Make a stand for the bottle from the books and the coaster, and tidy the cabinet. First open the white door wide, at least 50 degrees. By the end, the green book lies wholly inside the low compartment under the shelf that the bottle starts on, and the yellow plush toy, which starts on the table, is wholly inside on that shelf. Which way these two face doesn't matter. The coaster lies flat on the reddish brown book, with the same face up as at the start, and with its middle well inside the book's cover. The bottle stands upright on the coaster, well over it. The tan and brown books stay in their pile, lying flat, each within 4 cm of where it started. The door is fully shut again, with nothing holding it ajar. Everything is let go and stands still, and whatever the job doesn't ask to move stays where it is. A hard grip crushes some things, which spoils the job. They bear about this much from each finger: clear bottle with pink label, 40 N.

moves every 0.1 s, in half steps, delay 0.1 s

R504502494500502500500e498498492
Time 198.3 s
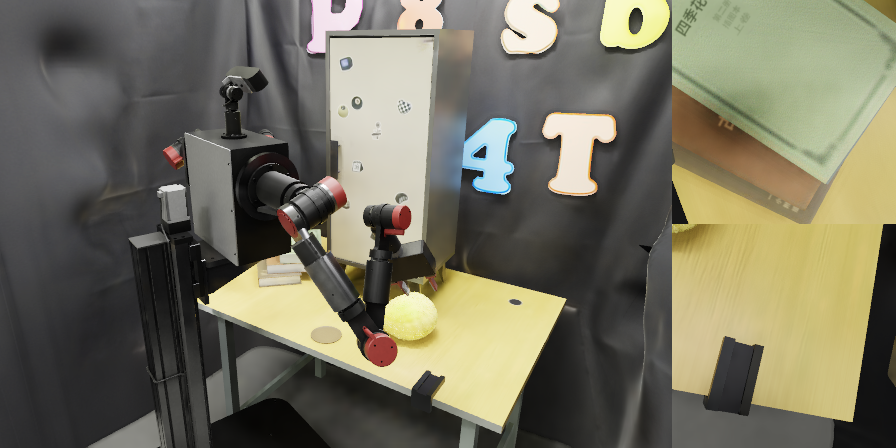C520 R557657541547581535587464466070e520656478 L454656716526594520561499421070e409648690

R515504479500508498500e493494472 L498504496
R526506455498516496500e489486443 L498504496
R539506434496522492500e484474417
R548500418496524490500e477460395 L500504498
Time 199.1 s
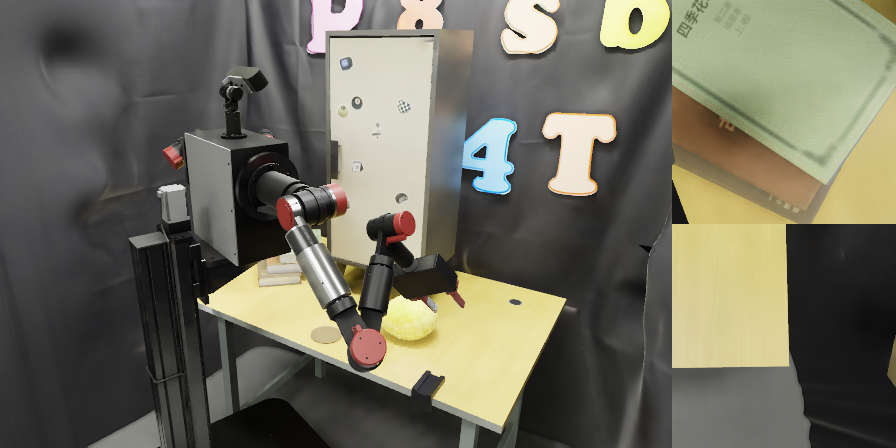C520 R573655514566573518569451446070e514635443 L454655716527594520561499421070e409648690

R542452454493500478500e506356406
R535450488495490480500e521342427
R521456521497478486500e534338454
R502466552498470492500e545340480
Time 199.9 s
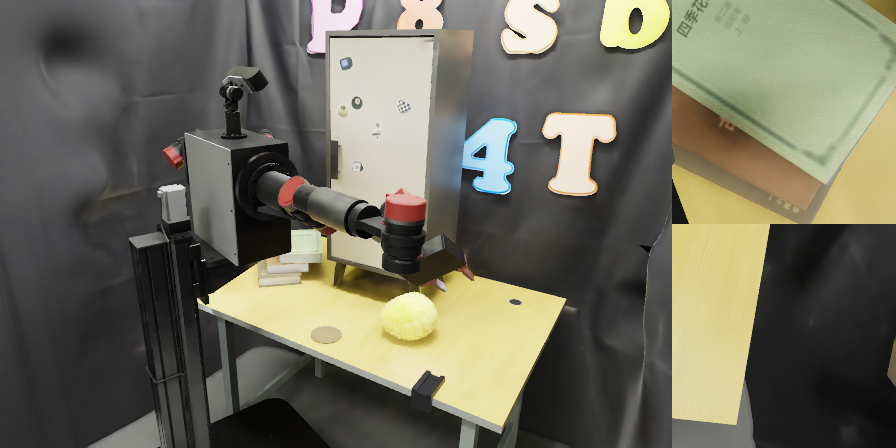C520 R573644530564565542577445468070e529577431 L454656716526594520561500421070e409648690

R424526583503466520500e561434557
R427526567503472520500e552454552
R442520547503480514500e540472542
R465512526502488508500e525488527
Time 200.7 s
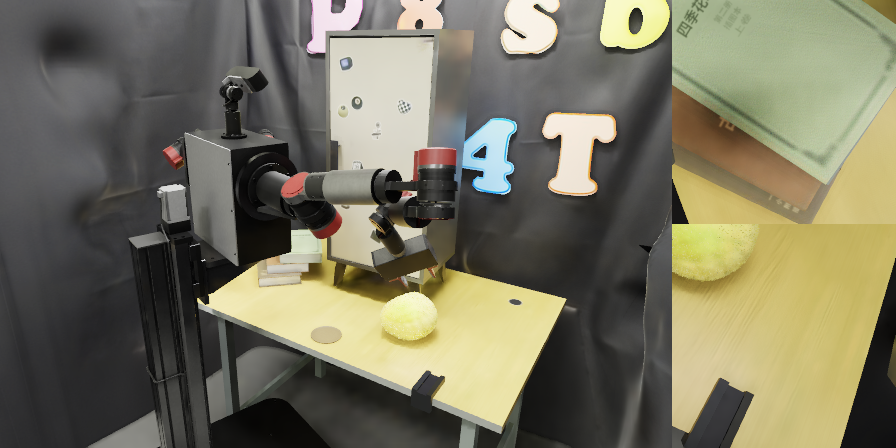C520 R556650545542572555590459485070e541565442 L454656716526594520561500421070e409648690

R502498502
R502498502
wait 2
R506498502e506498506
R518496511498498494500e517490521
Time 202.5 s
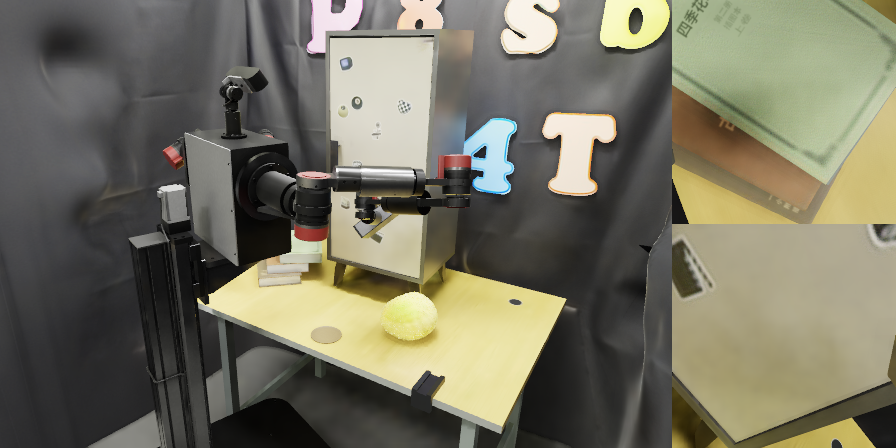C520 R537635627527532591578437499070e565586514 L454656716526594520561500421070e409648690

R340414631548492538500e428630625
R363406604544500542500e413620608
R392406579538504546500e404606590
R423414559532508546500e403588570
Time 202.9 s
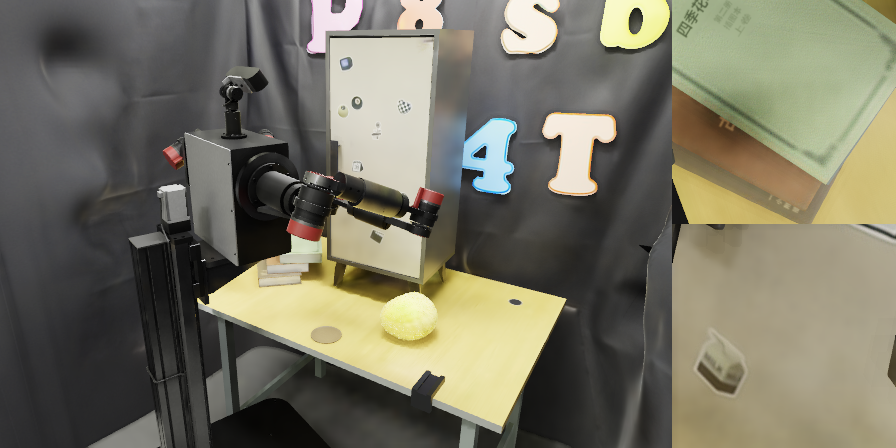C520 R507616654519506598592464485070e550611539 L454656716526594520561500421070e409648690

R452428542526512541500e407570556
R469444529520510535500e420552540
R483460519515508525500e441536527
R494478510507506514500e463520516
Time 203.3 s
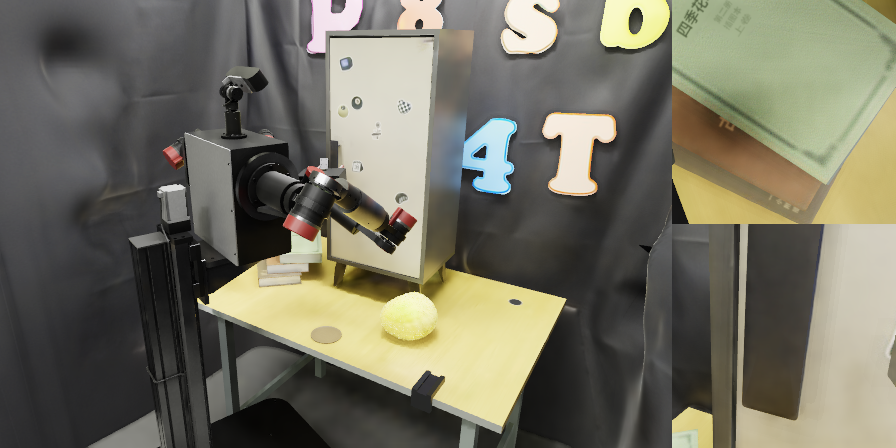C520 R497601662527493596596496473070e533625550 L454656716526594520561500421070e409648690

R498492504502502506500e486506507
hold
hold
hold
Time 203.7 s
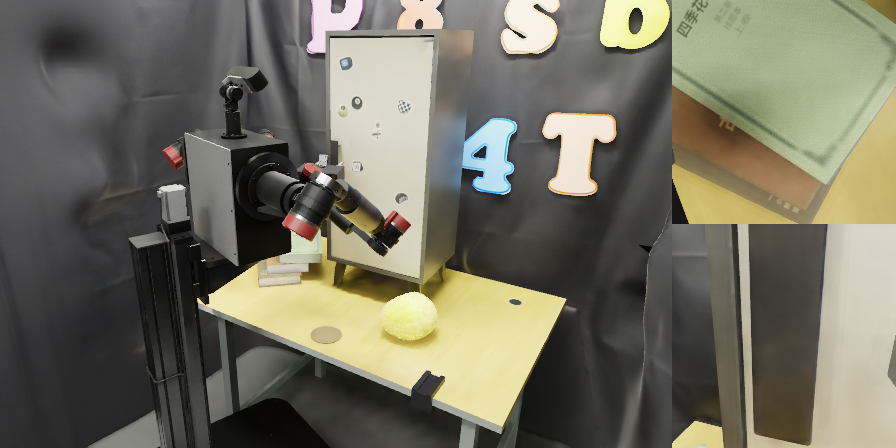C520 R497600663528493596596499472070e530627552 L454656716526594520561500421070e409648690

hold
R504498510500500500493
R507496522500500500493
R509496526500500500486
R509496526500500500486
R509496526500500500491
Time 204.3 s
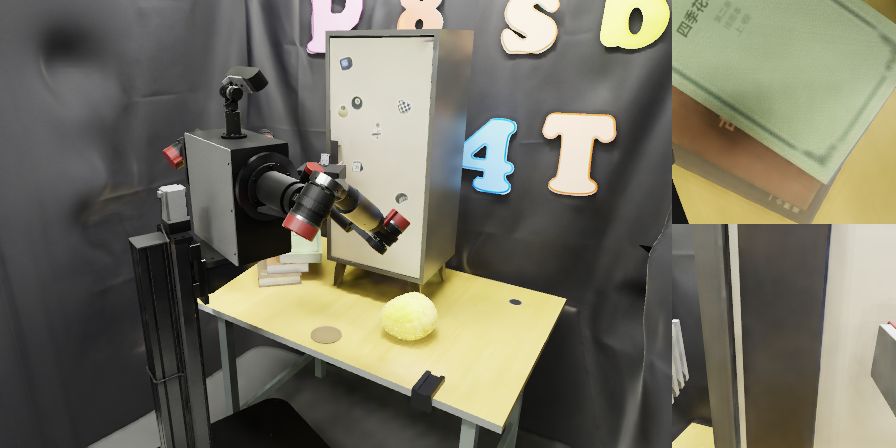C520 R498600667528494596596499472057e529626553 L454656716526594520561500421070e409648690

R509496526
R509496526
R505498516
R502500510
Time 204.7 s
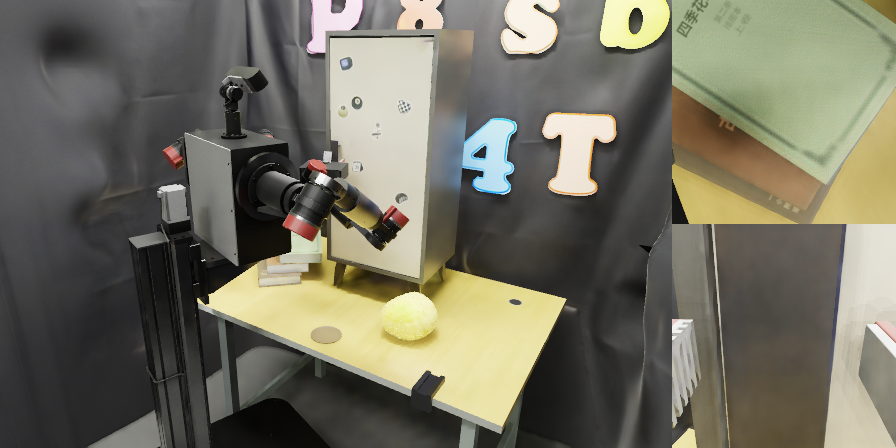C520 R500599673528494596596499472051e529624555 L454656716526594520561500421070e409648690

R501498512
R502498508500500500493
R502500502500500500493
R500500500500500500486
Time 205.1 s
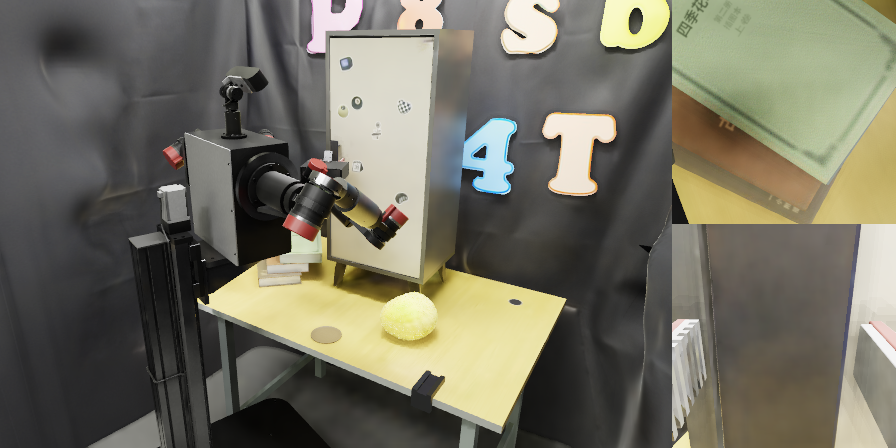C520 R501599674528494596596499472046e528623556 L454656716526594520561500421070e409648690

R500500500500500500486
R500500500500500500486
R500500500500500500486
R500500500500500500486
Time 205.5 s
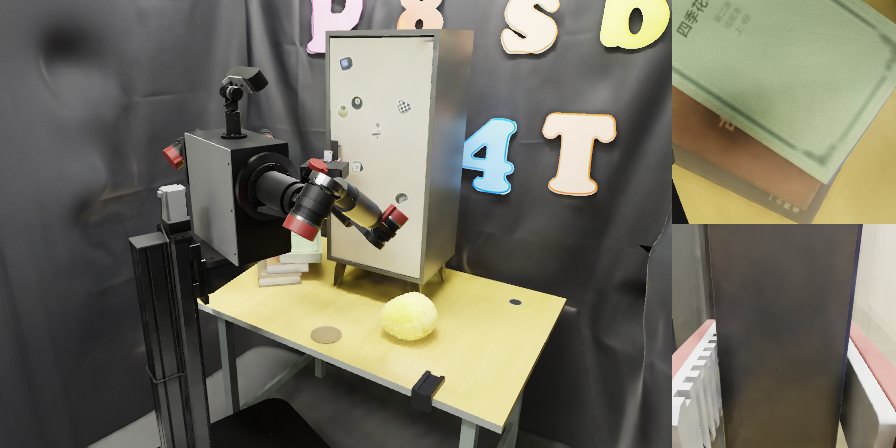C520 R500599674528494596596499472030e528623556 L454656716526594520561500421070e409648690

R500500500500500500486
R500500500500500500493
R500500500500500500493
R494500490500496500493
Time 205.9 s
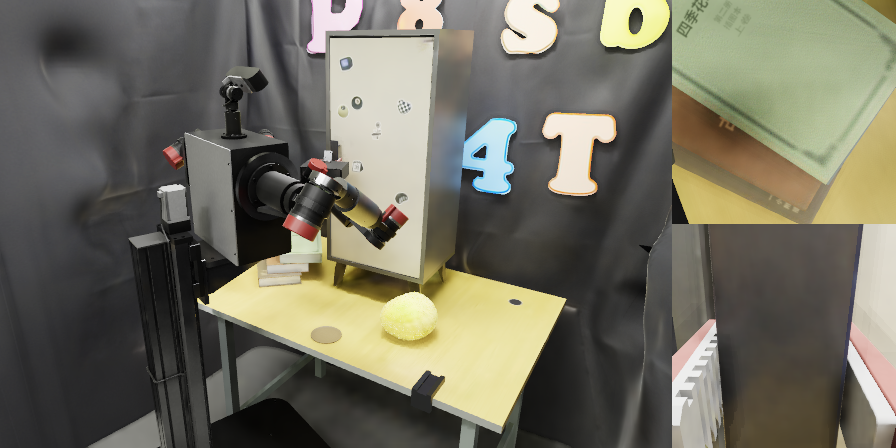C520 R500599674528494596596499472029e529623555 L454656716526594520561500421070e409648690

R491500478500494500490
R489498473502494500490
R487500473500494500490
R489500475500494500490
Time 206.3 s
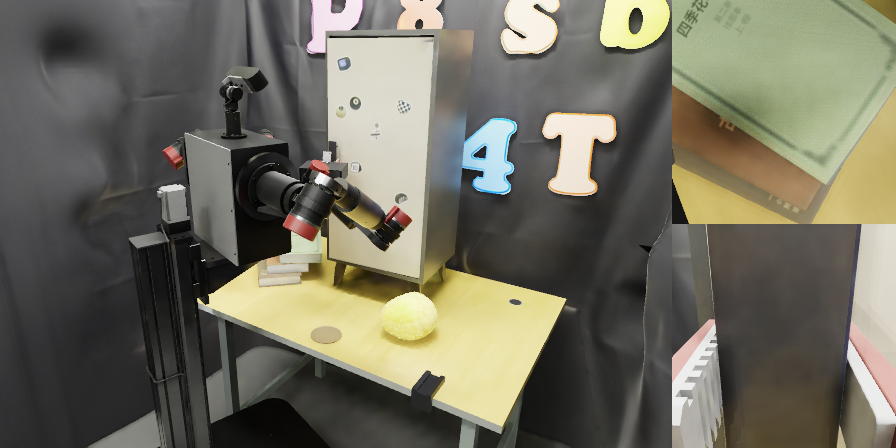C520 R498599670524494597597500476029e531624553 L454656716526594520561500421070e409648690

R491500476500492500490
R489500473500492500490
R489500475
R491500476500494500490
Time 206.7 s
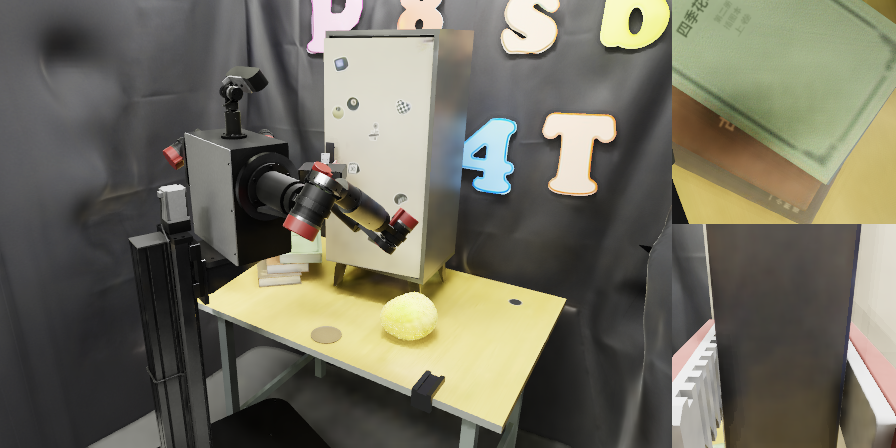C520 R496599664519494598598500481029e535624549 L454656716526594520561500421070e409648690

R493500474500492500490
R493498474500494500490
R493500474500494500490
R493500472500494500490
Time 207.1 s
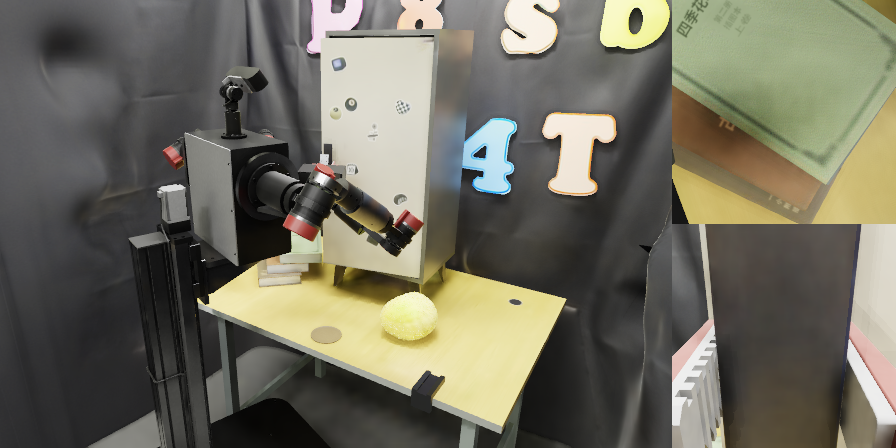C520 R494599659514494599599500486029e538624546 L454656716526594520561500421070e409648690

R493500472500494500490
R493500474500492500490
R493500476500494500490
R495498474500494500490
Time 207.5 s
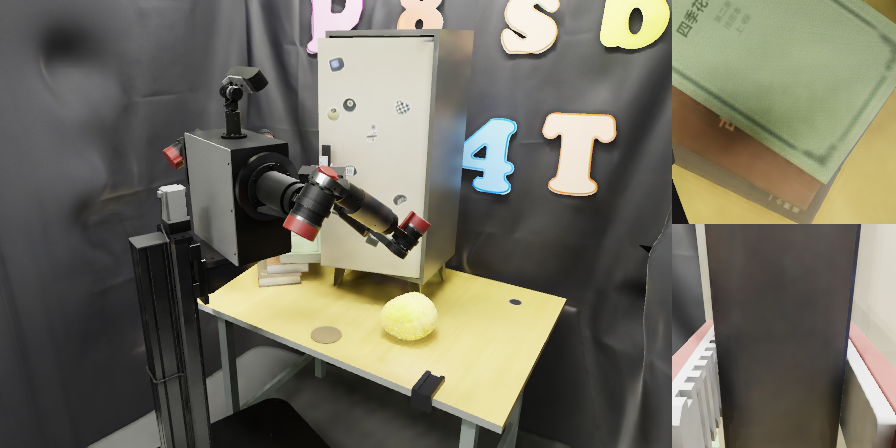C520 R493599654510494599600500490029e542624542 L454656716526594520561500421070e409648690

R497500474500494500490
R497500472500494500490
R497500472500494500490
R497498472500492500490
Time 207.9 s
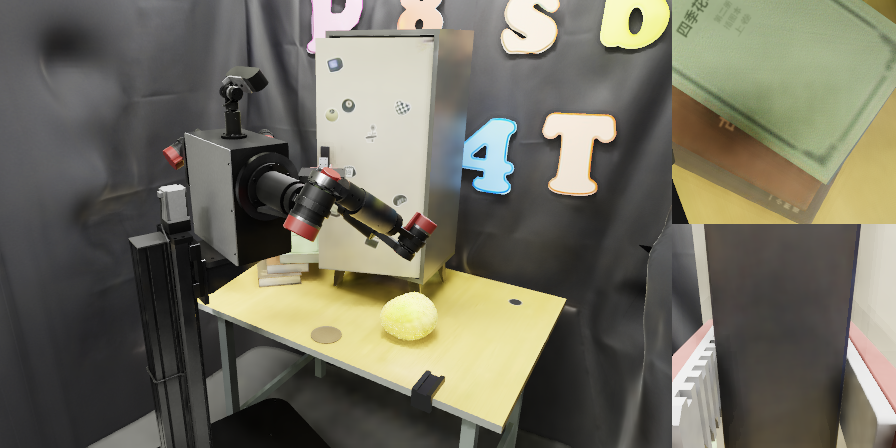C520 R492599648505494600600500495029e545624538 L454656716526594520561500421070e409648690

R497500472500492500490
R497500472500494500490
R497500474500494500490
R499500474500494500490
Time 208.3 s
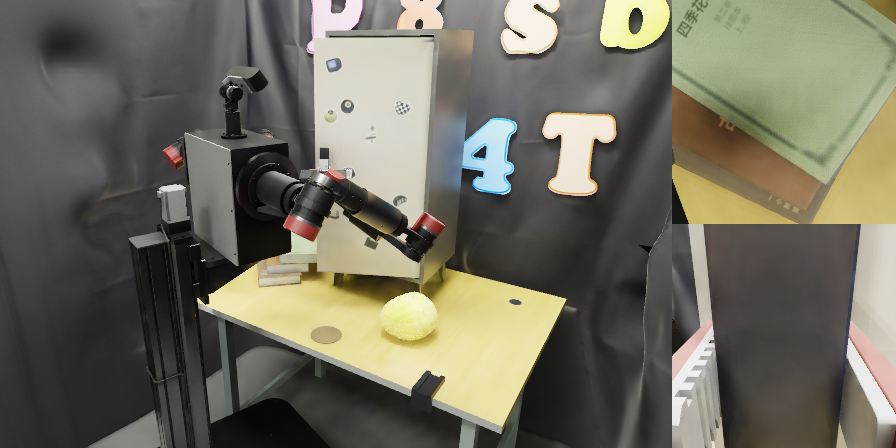C520 R491599642500494600600500500029e549622532 L454656716526594520561500421070e409648690

R501500474500494500490
R501500472500494500490
R501500472500494500490
R501500472500494500490
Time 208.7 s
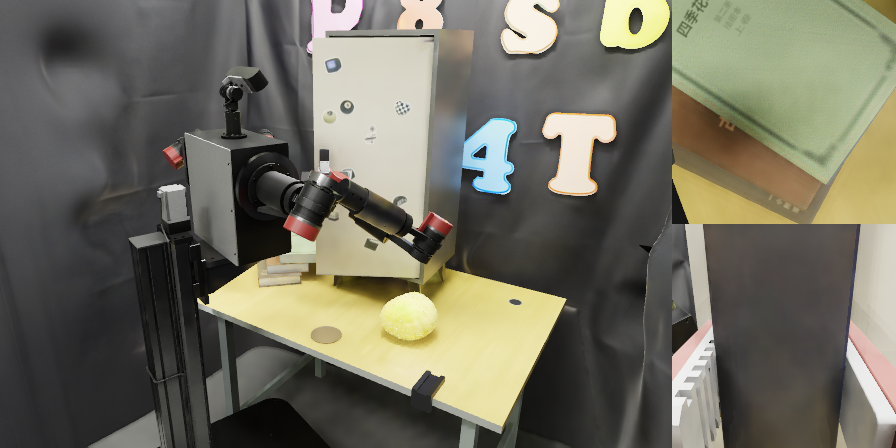C520 R491599636495494600600500505029e554620525 L454656716526594520561500421070e409648690

R503500472500494500490
R503500472500492500490
R501500474500494500490
R503500474500494500490
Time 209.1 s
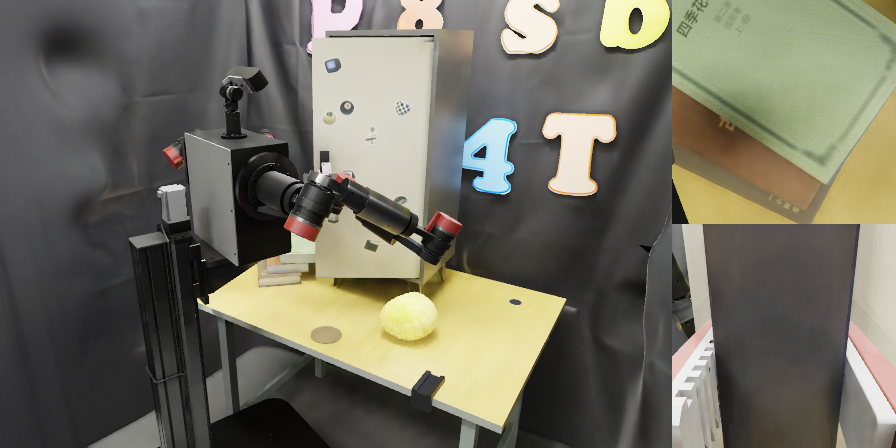C520 R491599630490494599599500510029e558618518 L454656716526594520561500421070e409648690

R505500472500494500490
R505500472500494500490
R505500472500494500490
R507500472500494500490e518472457
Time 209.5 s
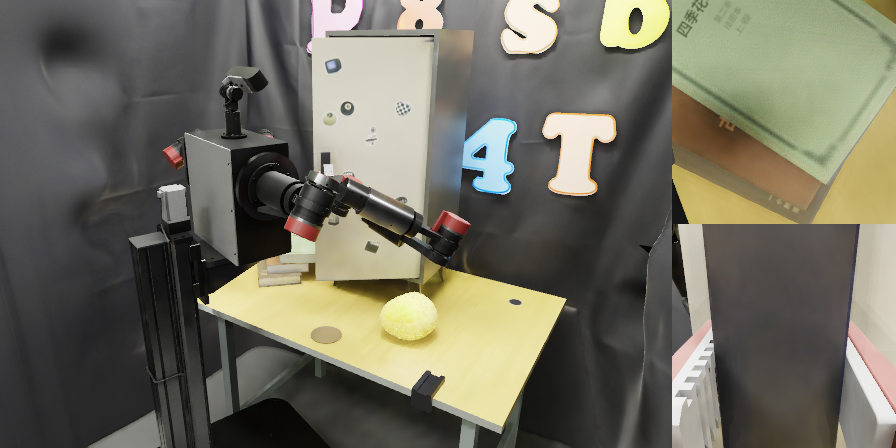C520 R492599624485494599599500515029e561614510 L454656716526594520561500421070e409648690

R507502472500494500490e516470455
R507500472500494500490
R507500474500494500490
R509500474500494500490
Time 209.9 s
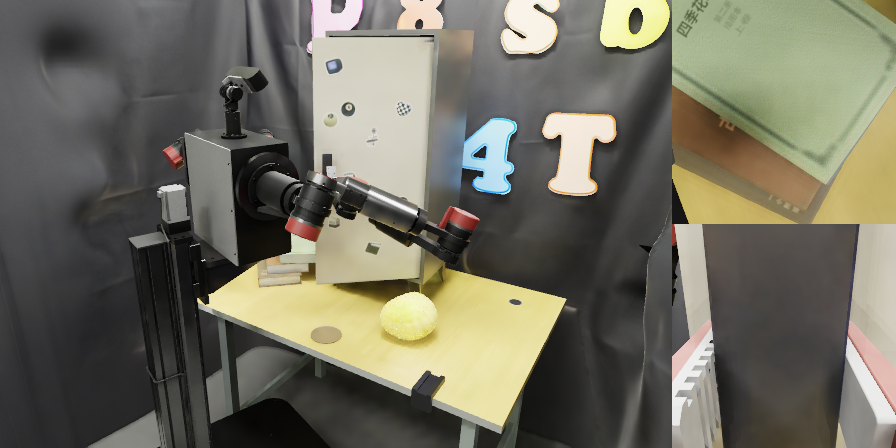C520 R493599618480494598598500520029e563610501 L454656716526594520561500421070e409648690

R509500474500494500490
R511500474500494500490
R511500474500494500490
R511500472500494500490
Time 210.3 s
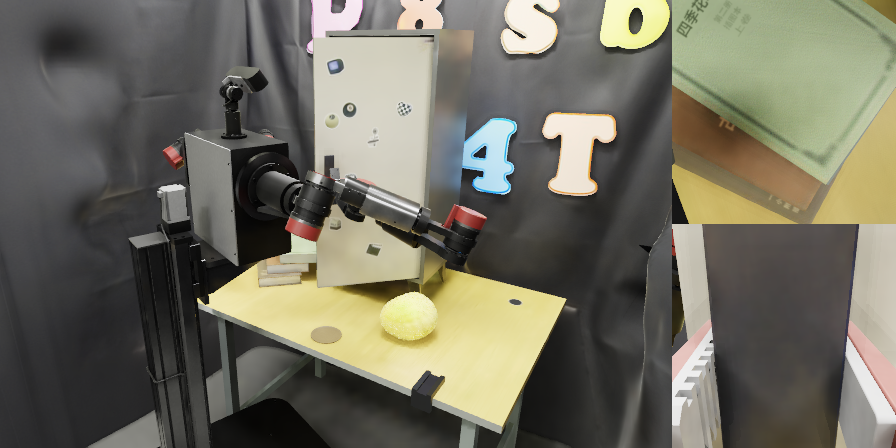C520 R494599614475494597597500525029e564606492 L454656716526594520561500421070e409648690

R511500472500494500490
R511500472500494500490
R509500476500494500490
R513500477500494500490
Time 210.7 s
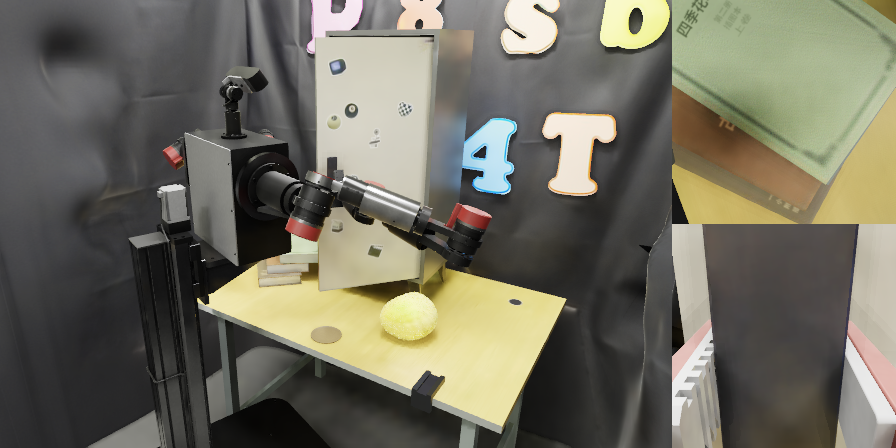C520 R496599608471494595596500529029e563602481 L454656716526594520561500421070e409648690

R513500475500494500490
R515502475500496500490
R515500477500494500490
R513500475500494500490
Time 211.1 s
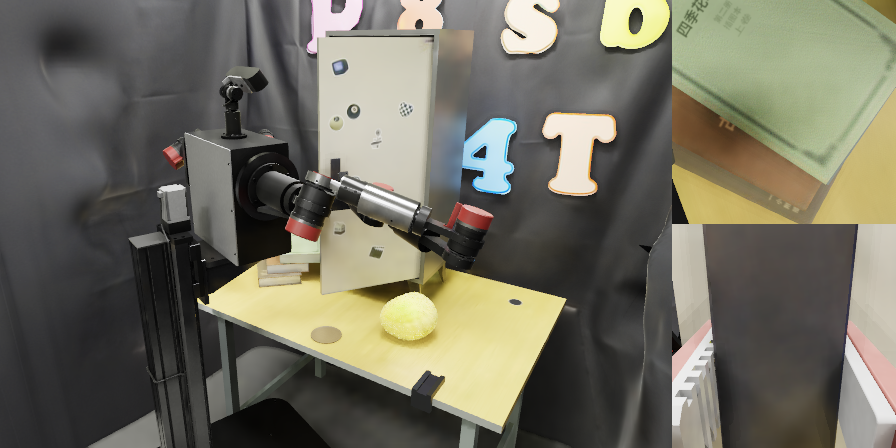C520 R499599603466493594594500534029e561599472 L454656716526594520561500421070e409648690

R515500475500494500490
R515500475500494500490
R515500479500494500490
R515500479498494500490
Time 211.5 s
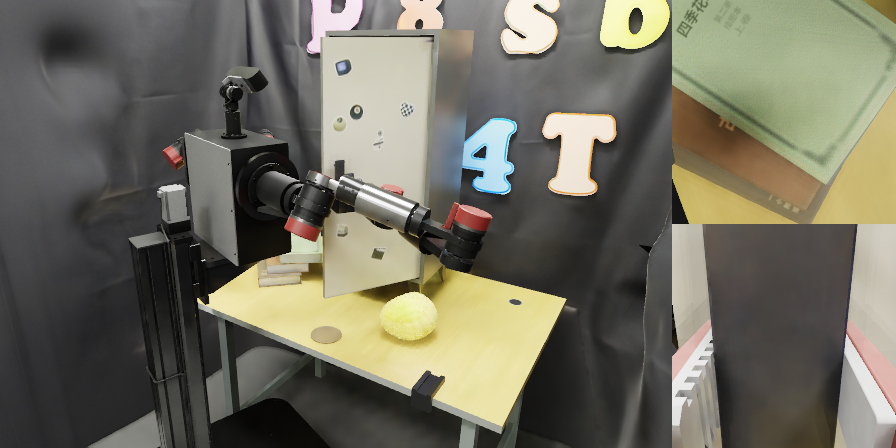C520 R501599597462493592592500538029e558596463 L454656716526594520561500421070e409648690

R515500477500494500490
R519500477500494500490
R519500479500494502490
R517500477500494500490
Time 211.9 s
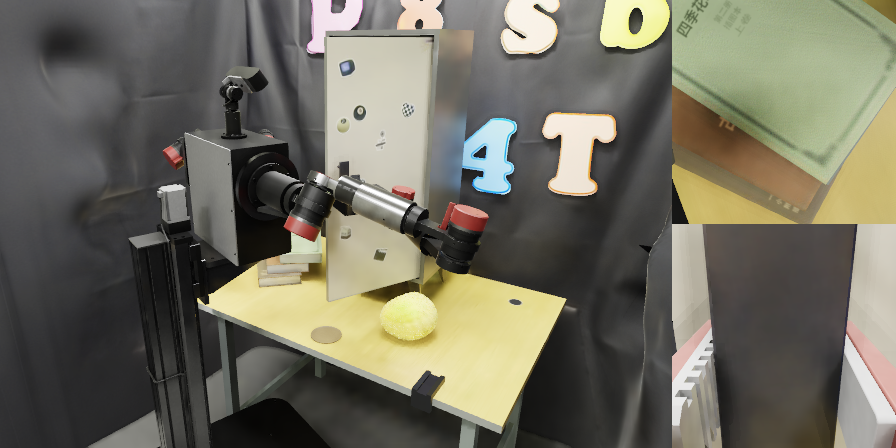C520 R505599593457493590590500543029e555594456 L454656716526594520561500421070e409648690

R517500477
R519500477500496500490
R515500479500494500490
R517500481500494500490e492478490
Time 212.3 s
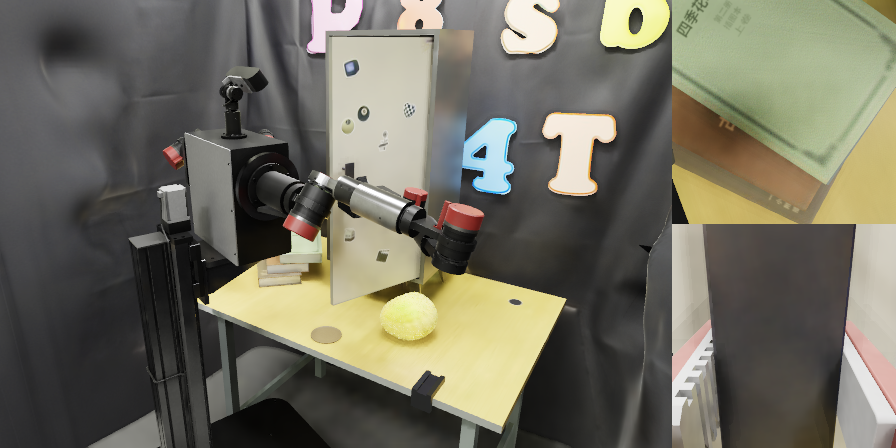C520 R509599587453493588588500547029e552591451 L454656716526594520561500421070e409648690

R519500481500494500490e494478490
R519496481500492500490
R519500479500492500490
R521500479500494500490
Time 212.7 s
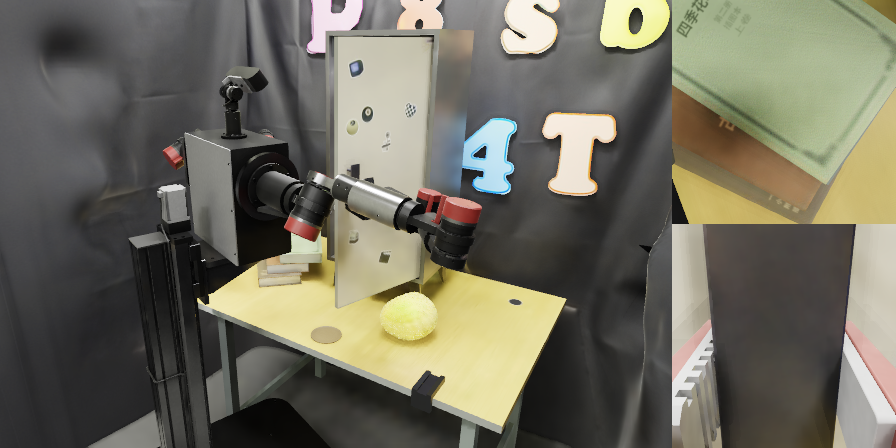C520 R512599584449493586586500551029e551588450 L454656716526594520561500421070e409648690

R521500479500494500490
R519498481500494500490
R517498483500494500490
R519500483500494500490
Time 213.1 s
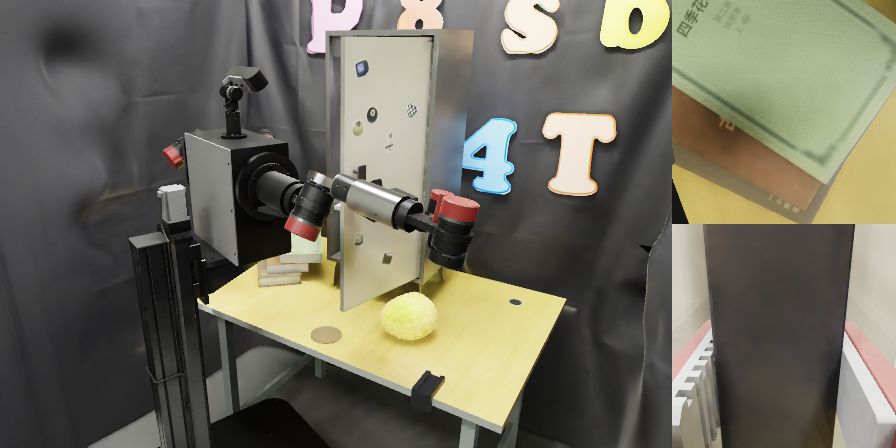C520 R516599579444493583583500556029e549587448 L454656716526594520561500421070e409648690

R521500481500494500490
R523500481500494500490
R521500483500494500490
R521500483500494500490
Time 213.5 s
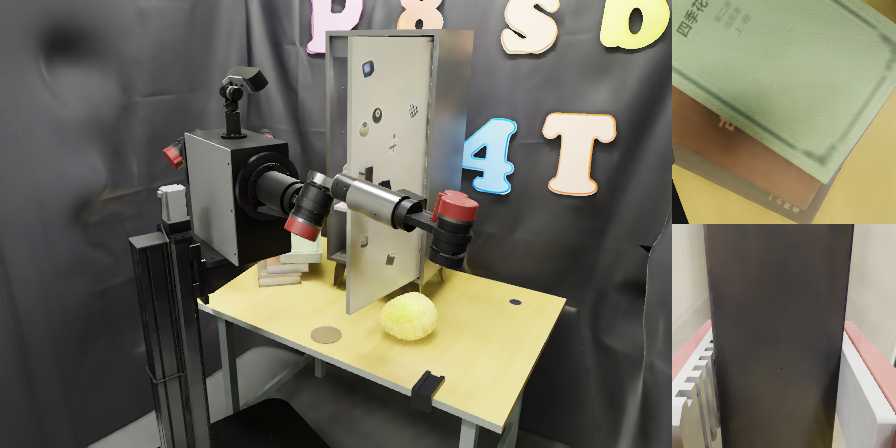C520 R521599575441493580580500559029e549587448 L454656716526594520561500421070e409648690

R523500483500492500490
R523500483500492500490
R521498485500494500490
R521500485500494500490
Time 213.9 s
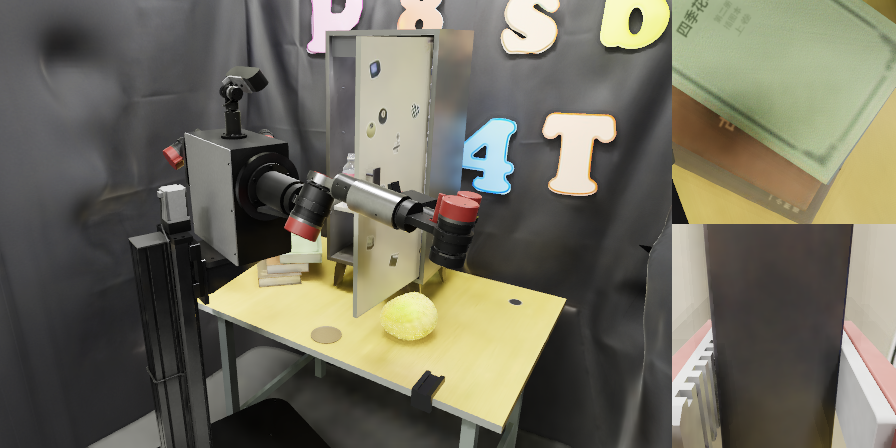C520 R525599572437493577578500563029e550587449 L454656716526594520561500421070e409648690

R523500485500494500490
R523500487500494500490
R523500487500492500490
R525500487500492500490
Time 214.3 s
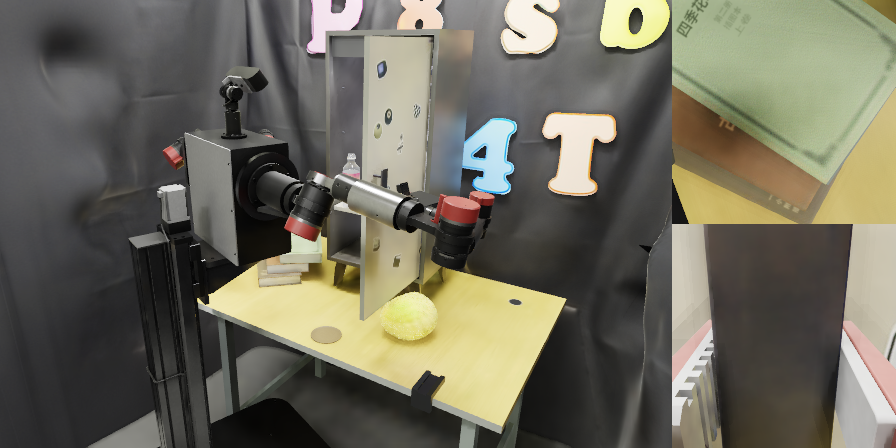C520 R530599569433493574574500567029e551589450 L454656716526594520561500421070e409648690

R525498487500494500490
R525500485500494500490
R523500487500494500490
R510500492
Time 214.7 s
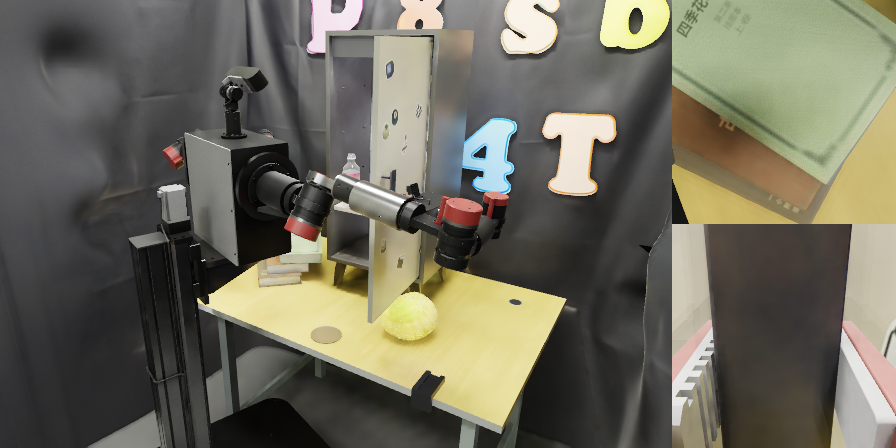C520 R535599566430493571571500570029e553590452 L454656716526594520561500421070e409648690

hold
R500500500500500500534
R500500500500500500534
R500500500500500500526
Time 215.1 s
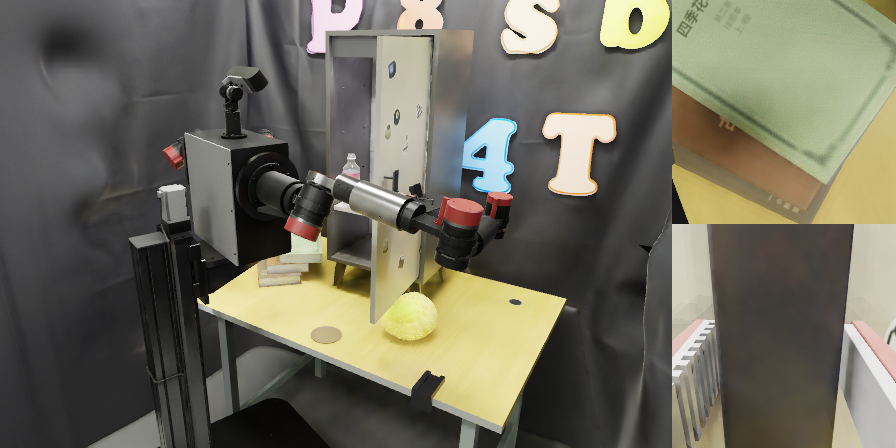C520 R536599566429493570571500571043e553590453 L454656716526594520561500421070e409648690

R500500500500500500514
hold
hold
hold
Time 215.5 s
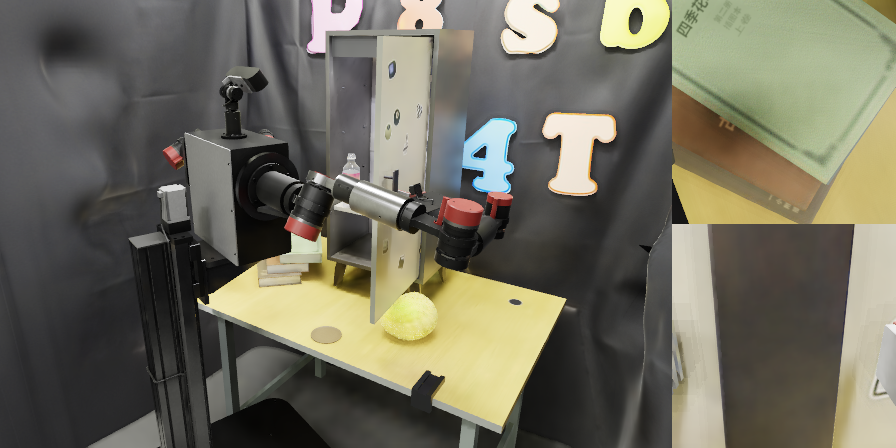C520 R536599566429493570571500571063e553590453 L454656716526594520561500421070e409648690

hold
R521480479500500500507
R542462458500500500507
R550454450
R548456450
R527474473
